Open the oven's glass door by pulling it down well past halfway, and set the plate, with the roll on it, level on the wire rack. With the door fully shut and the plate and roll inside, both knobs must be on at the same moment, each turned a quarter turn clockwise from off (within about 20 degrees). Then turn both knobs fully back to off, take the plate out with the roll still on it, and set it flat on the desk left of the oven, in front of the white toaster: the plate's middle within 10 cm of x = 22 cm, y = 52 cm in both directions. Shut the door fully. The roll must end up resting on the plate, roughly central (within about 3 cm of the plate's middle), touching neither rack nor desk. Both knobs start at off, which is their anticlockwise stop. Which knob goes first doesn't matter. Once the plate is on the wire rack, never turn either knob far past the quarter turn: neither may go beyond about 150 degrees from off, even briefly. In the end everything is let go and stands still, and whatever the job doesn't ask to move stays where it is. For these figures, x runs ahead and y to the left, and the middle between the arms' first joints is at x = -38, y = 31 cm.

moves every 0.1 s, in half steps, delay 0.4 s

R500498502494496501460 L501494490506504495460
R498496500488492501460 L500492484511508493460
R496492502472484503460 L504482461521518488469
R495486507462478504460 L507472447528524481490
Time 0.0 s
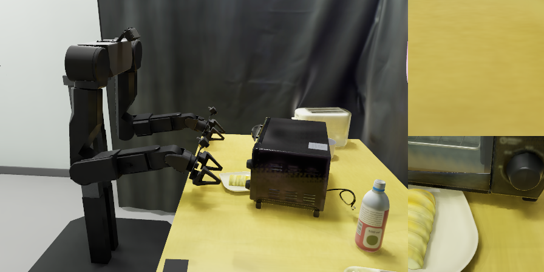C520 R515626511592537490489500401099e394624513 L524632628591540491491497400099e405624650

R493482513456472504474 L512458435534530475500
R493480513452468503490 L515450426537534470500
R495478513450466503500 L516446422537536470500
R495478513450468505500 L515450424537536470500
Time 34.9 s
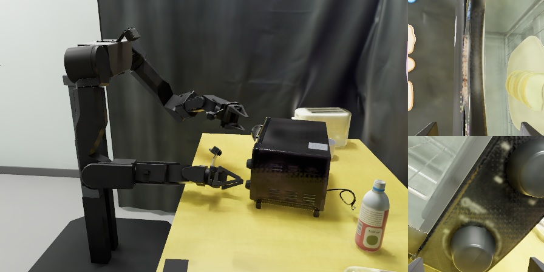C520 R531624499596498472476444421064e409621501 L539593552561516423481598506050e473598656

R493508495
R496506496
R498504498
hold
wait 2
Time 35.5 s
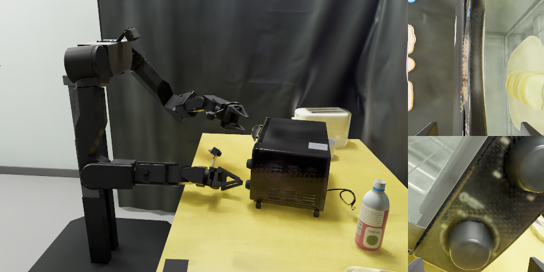C520 R530625498596498472476443421064e409620500 L539593552561516423481598506050e473598656

hold
R512504497
R523506494
R537504490
R549492491
R542488494502500498495
R528494497504502500495
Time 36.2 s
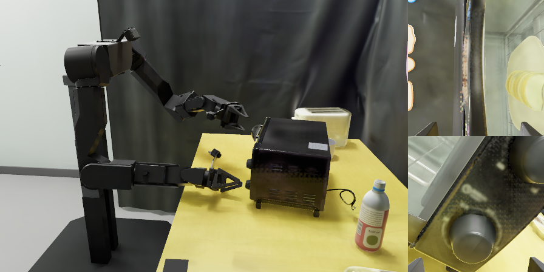C520 R530627497596500472477442422064e409620500 L539593552561516423481598506050e473598656

R516494500504502498492
R512490503504500496492
R513486507504500496492
R511486505504500498492
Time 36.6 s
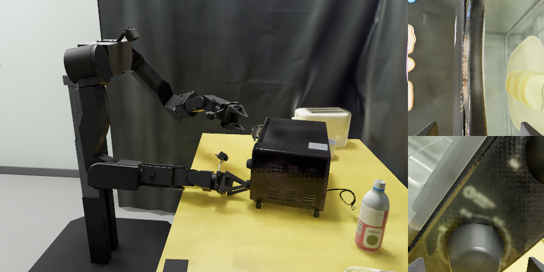C520 R536628495596500472478441423061e414619500 L539593552561516423481598506050e473598656

R511486507504500498492
R511484505504500496492
R511486507504500496492
R506492503504500498492
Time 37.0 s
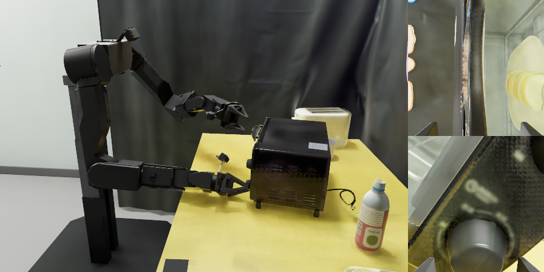C520 R537629495596500472478440423049e415619500 L539593552561516423481598506050e473598656

R502498502502500500492
R502498502500500500492
R502498502500500500495
R502498500500500500495
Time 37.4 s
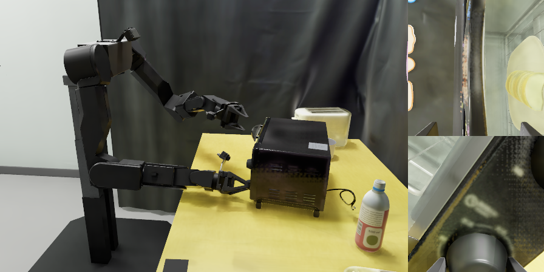C520 R538627495596499472477441422037e416619500 L539593552561516423481598506050e473598656

R502496502523500492506
R502498502545500485500
R501500506561500484500
R500498502570500481500
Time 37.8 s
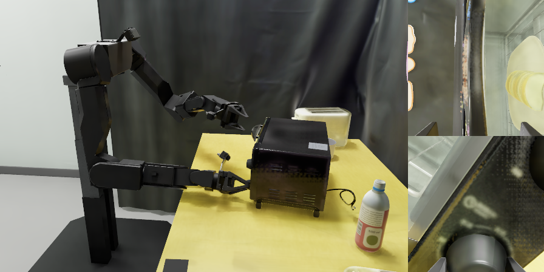C520 R538627495596499472477442422036e416620501 L539593552561516423481598506050e473598656

R500496502576500478500
R500498498580500476500
R500498498580500476500
R500500496580502478500
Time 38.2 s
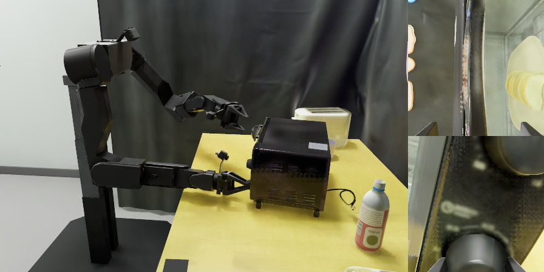C520 R538627496596499472473477407036e415621506 L539593552561516423481598506050e473598656

R500498498576502478500
R502498498572502479500
R500500496562502482500
R502500498553502485500e506502520
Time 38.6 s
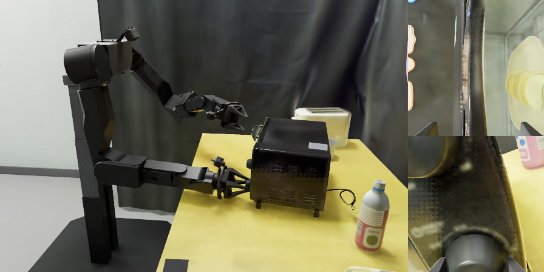C520 R538627496596500474476540412036e415624515 L539593552561516423481598506050e473598656

R502500498527502493500e502500500
R502502496
R499502494
R499502494
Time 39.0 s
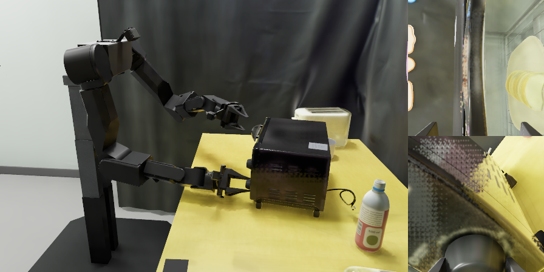C520 R538627497596499473486582445036e416625525 L539593552561516423481598506050e473598656

R499502494
R499502494
R499502494
R499502494
R499502494
R499504494
R499504494
R499504494
R499502494
R499502494467500511500 L511502491
R499502494436500520500 L524504478
R499500492414498525500 L533512469500498498500
R499500494400498528500 L543508468499498494500
R499500494395498533500 L543512472499498492500
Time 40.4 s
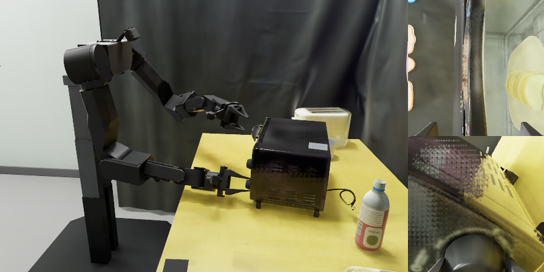C520 R538627497596499472486584448036e416625524 L539593552561516423481598505050e474598655

R500498496391498533500 L542518476499496490500
R502498498395498531500 L530520483499498492500
R502498500398498528500 L523518488
R502500500412498525500 L518510496
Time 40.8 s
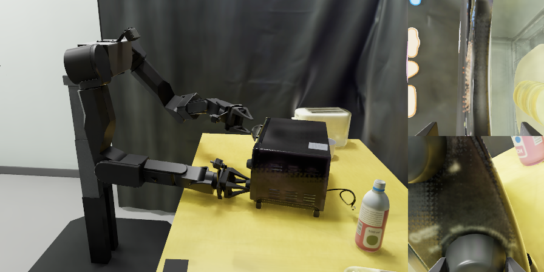C520 R538627496596499471473532409036e415624514 L544593546562512422485599503050e476598649

R502500500424496522500 L512500501
R484498506457496512530 L506500501
R467496511488498503530 L506500501
R457484512510500495520 L506500501
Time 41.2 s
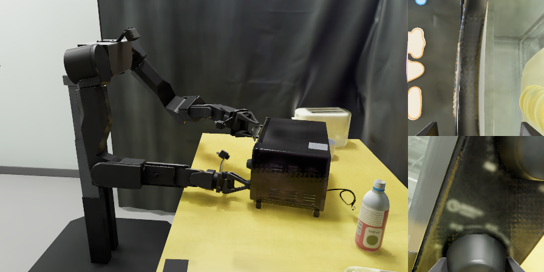C520 R538627496596500470474455415035e416620502 L549595542563508422489599502050e477598645

R453486513521498494500 L506500501
R470474505539498490500 L504500502
R486458497551500483500
R492446497560502478500
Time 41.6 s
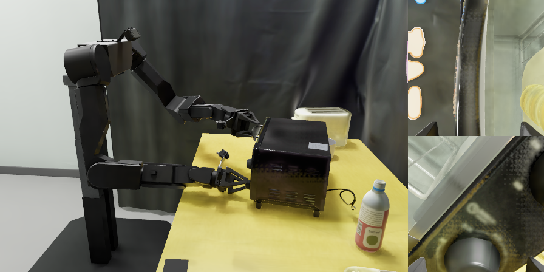C520 R536625497596499472478435428063e415618497 L549595542563508423489599502050e478597644

R490450501566502479500
R490452497559502482500
R490458497553502483500
R489468495543502486500
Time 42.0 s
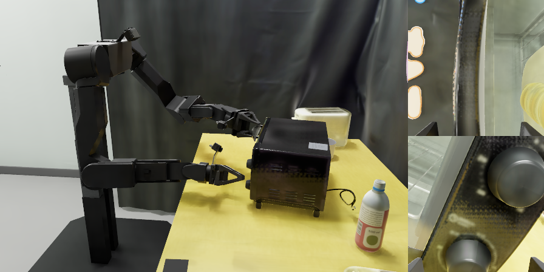C520 R532620499596500473475463410065e410620499 L550596542563508423489599502050e478597644

R492474497533502491500
R513484489520502494500
R533490485510502495500
R536496482504502500495
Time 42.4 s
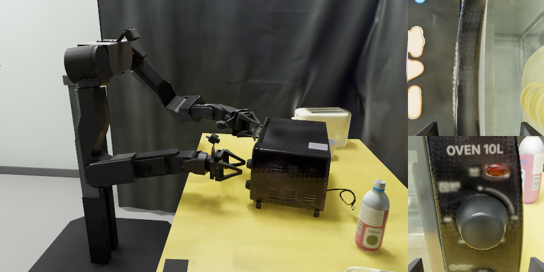C520 R532611499596499474474508404065e410622506 L550596542563508423489599502050e478597644

R527506485500502502495
R509516491500502504492
R501516492500502504492
R499510494500500502492
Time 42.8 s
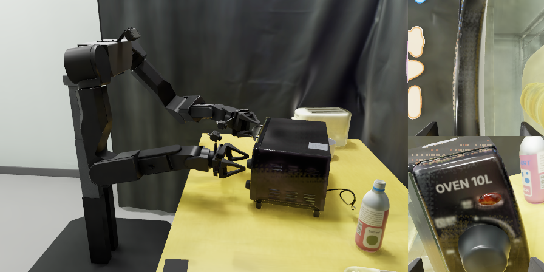C520 R536607498596498473474521406064e413623509 L550596542563508423489599502050e478597644

R497510494500500502492
R497510492500502502492
R497508494498502502492
R498508496498500502492
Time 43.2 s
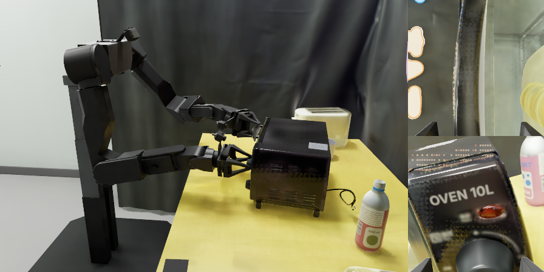C520 R538607497596498473474522406052e416622509 L550596542563508423489599502050e478597644

R498506498498500502492
R498506500500500502492
R498502500500500502492
R500502500500500500495
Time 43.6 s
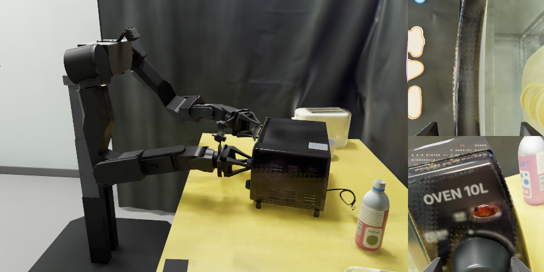C520 R538608496596499473473522406040e416622509 L550595542563508423489599502050e478597644

R500500500500500500495
R500502500475500509506
R500500500451500515500
R500500500434498519500
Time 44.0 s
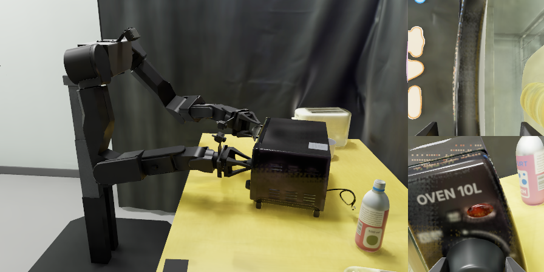C520 R538608496596499472473522406035e416622508 L550595542563508423489599502050e478597644

R500500500424500522500
R500502500418500524500
R502502500412498525500
R502502500410498527500
